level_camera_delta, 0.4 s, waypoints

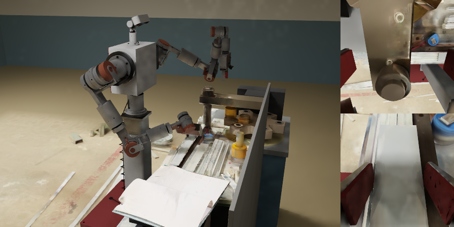R 136 845 1911, 22 70 68, 95 0 -31, 48. L 358 529 2139, 2 100 -3, -34 -2 -94, 84. Camera 902, 0 34 94, 100 0 0

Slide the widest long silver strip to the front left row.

R533499611500503500456 L500500500500500500500
